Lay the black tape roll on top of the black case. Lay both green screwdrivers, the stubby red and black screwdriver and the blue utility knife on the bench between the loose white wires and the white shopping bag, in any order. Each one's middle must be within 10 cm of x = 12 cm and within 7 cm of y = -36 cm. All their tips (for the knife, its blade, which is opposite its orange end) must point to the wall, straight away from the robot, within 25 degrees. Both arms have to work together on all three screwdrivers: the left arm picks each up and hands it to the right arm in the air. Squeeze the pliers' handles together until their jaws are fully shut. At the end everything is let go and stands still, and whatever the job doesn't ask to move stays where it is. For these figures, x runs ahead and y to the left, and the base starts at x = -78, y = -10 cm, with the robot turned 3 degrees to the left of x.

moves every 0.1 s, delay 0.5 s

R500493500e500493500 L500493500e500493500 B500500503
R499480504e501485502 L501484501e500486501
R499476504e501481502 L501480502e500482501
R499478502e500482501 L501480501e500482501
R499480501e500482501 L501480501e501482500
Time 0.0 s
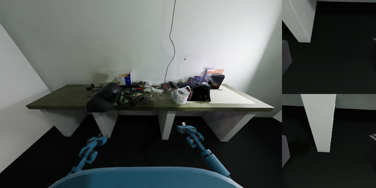C532 R600695387501566575600498499072e605656255 L388708371498567574600501502072e386659239 E500532

R499481501e500482501 L501481501e501482500
R500481501e500482501 L500481501e500482500
R500481501e500482501 L500480501e500482500
R499481501e500482501 L501480501e500482500
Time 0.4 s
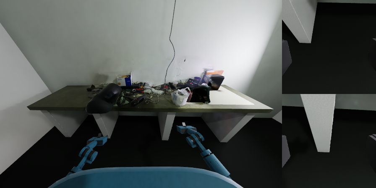C532 R603693390501566575600498500072e609655258 L392706373498567574600501503072e390658241 E500532

R500480501e500482501 L501481501e500482500
R500480501e500482501 L501481501e500482500
R499481501e500482500 L500481500e500482500
R499481501e501482500 L501481500e500482500
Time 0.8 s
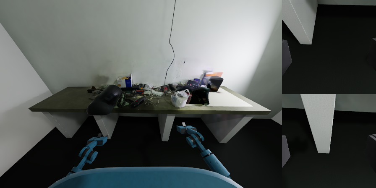C532 R603693391501566575600498500072e609655259 L392706373497567574600501503072e391659241 E500532

R500481501e501482500 L501480501e500482501
R500480501e500482500 L501480501e501482501
R500480501e500482500 L500481501e501482500
R500481501e500482500 L500481501e500482500
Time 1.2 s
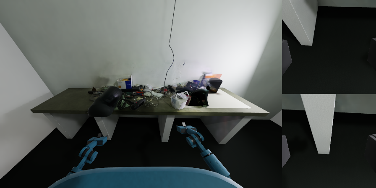C532 R605694385500566575600498501072e612656254 L394707367497567574600501504072e393659234 E500532

R499481501e500481500 L501480501e500482500
R499481501e500481500 L501480501e500482500
R500481500e500482500 L501481501e500482500
R500480501e500482500 L501481501e500482500
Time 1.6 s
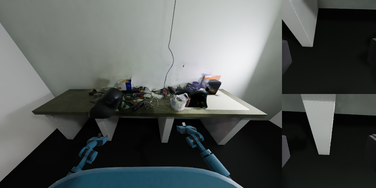C532 R605694390501566575600499500072e611656258 L393707373497567574600501503072e392659241 E500532

R499480501e500482501 L500480501e500482500
R500480501e500482500 L500480501e500482500
R500481501e500482500 L501481501e500482500
R499481501e500482500 L501481501e500482500
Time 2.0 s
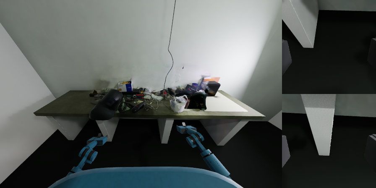C532 R604693388501566575600499500072e611655256 L393706370497567574600501503072e392659238 E500532

R499481501e501482500 L501481501e501482500
R500481501e501482500 L501480501e501482500
R500481501e500482500 L500480501e500482500
R500480500e500482500 L501480501e500482500
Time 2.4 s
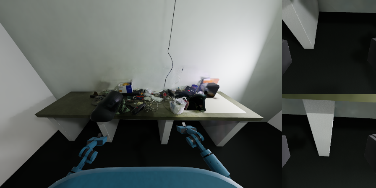C532 R608693389501566575600498501072e614655258 L397706371497567574600501503072e396658239 E500532

R500480500e500482500 L501481500e500482500
R500481501e500482501 L501481501e500482500
R499481501e500481501 L500481501e500482500
R499481501e500481501 L500480501e500482500
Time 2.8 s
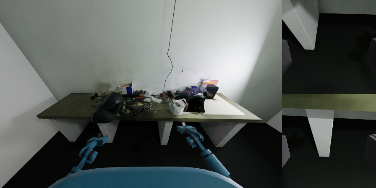C532 R602692388501566575600499500072e607654256 L390705372498567574600501502072e389658239 E500532

R500481501e500482501 L501480501e500482500
R500481501e500482500 L501481501e500482500
R499487501e500488501 L501487501e501488500
R499494501e500495500 L501494500e501495500
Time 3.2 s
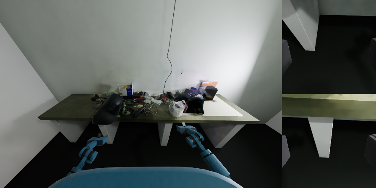C532 R603693387501566575600499500072e609655255 L392706370497567574600501503072e391658238 E500532

R500498501e500499500 L500498501e500499500
R500498500e500499500 L500498501e500499500
R500498501e500499500 L501497501e500499500
Re500499500 L501498501e500499500
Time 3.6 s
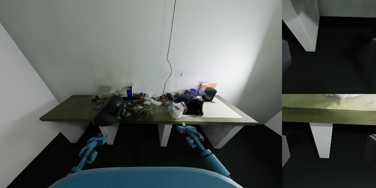C532 R599689387502566575600499499072e603652255 L387702373498567574600501501072e384655241 E500532

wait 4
R488492492496497501500 L500487499495499499500
R477485484491495502500 L499474499490497499500
R468477479488493503494e520490520 L499462501488496499500
R463473476486491503494e524486528 L500457501485496498500
R458468473484490503494 L499450501483495498493
R456466471483490503495 L498446501482494498493
R453466470483489504494e500479545 L499449502483495498494
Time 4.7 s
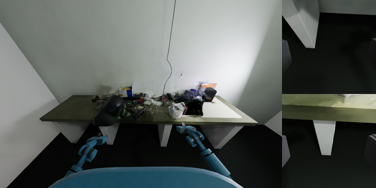C532 R598693383497572570600501504072e611656259 L392703370496573568600500506072e390659245 E500532

R451465470482489504495e500474548 L500452504485495498500
R454464471483489503494 L499463502488496498500
R454466470483489504495 L500469502490497499500
R456469472484490504495e477477536 L500482502495498500500e509486521
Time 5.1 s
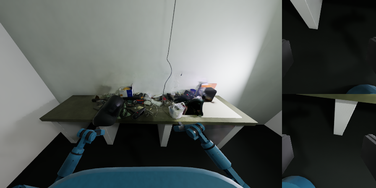C532 R581681370485587548598508517064e614650272 L391685368494589545599500513067e390654267 E500532

R461472475485492503500e479477531 L501494503e507497505
R469477480488493503500
R474480485491494503500
R486490491495497501500
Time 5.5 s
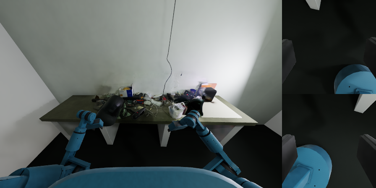C532 R560667356473595518593521529056e609641289 L391668368494597525598501520064e393645289 E500532

R496497499
hold
hold
B505499499
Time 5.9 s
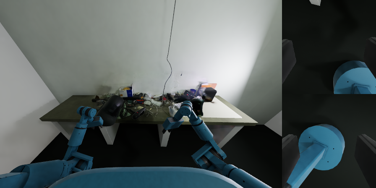C532 R546657346468595496589532534053e600634300 L391667369494597525598501520064e394642293 E500532

B510499498
B515498496
B518497496
B519497496
B519496495
B519497495
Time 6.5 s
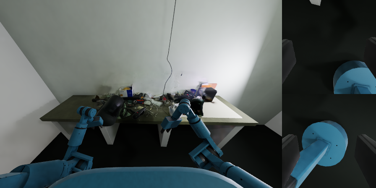C532 R544655346467594495588532535053e597633302 L391667369494597525598501520064e395642294 E500532

B518496495
B518497495
B518496495
B519497495
